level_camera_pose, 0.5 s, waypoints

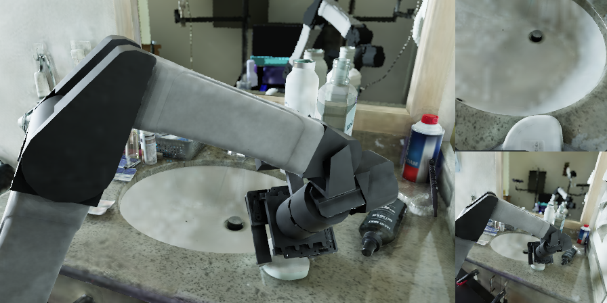R 84 390 453, -19 72 67, 97 3 24, 65. Camera 404, 0 41 91, 100 0 0
R521597363481572567597503524065

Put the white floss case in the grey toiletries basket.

R520587366489572568599503512051
